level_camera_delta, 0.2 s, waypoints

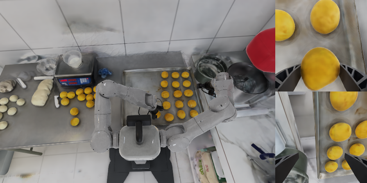R 521 1066 629, -15 93 33, -99 -15 -4, 89. L 126 1156 422, 27 96 -2, -7 0 -100, 70. Camera 1200, -2 87 49, 100 2 0

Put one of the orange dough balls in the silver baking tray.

R500500500500500500501 L500514501500500500498
